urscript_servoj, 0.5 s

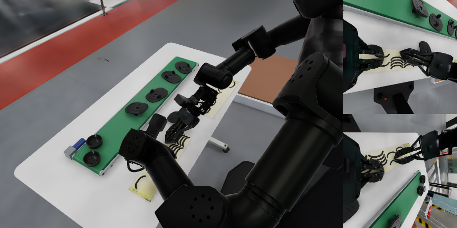R joints -46 -26 80 -98 -53 36 -13, 410 124 14, 37 63 -68, 87 -50 0, 0. L joints -32 58 -52 -99 5 21 -60, 396 212 16, -1 -47 -88, -100 3 0, 4. Camera 113 645 799, 33 -62 -72, -88 -47 0
servoj([-0.8028, -0.4600, 1.3915, -1.7090, -0.9337, 0.6214, -0.2253]) # right
rq_move(255) # right
servoj([-0.5587, 1.0172, -0.9151, -1.7331, 0.0886, 0.3584, -1.0432]) # left
rq_move(245) # left

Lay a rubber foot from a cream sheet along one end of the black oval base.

servoj([-0.8017, -0.4598, 1.3922, -1.7056, -0.9366, 0.6298, -0.2242]) # right
servoj([-0.5704, 1.0587, -0.8929, -1.8118, 0.1163, 0.4135, -1.0665]) # left
rq_move(255) # left
